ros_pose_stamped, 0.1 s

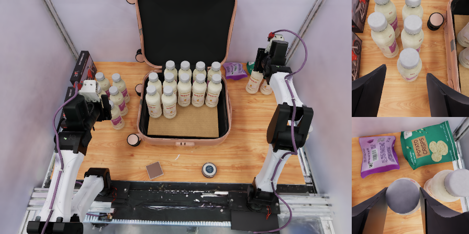R 578 -339 204, 87 -5 -50, -5 -100 0, 40. L 264 322 247, 92 5 -39, 6 -100 -1, 57. Camera -189 -25 961, 51 6 -86, 10 -100 -2
right_pose: {position: {x: 0.5776, y: -0.3392, z: 0.2044}, orientation: {x: 0.866, y: -0.021, z: 0.500, w: 0.015}}
right_gripper: {position: 0.0403}
left_pose: {position: {x: 0.2640, y: 0.3224, z: 0.2469}, orientation: {x: -0.833, y: -0.021, z: -0.553, w: 0.018}}
left_gripper: {position: 0.0567}

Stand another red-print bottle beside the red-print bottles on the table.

right_pose: {position: {x: 0.5987, y: -0.3439, z: 0.2352}, orientation: {x: 0.818, y: -0.025, z: 0.575, w: 0.018}}
right_gripper: {position: 0.0238}
left_pose: {position: {x: 0.2640, y: 0.3224, z: 0.2468}, orientation: {x: -0.833, y: -0.022, z: -0.552, w: 0.018}}
left_gripper: {position: 0.0565}
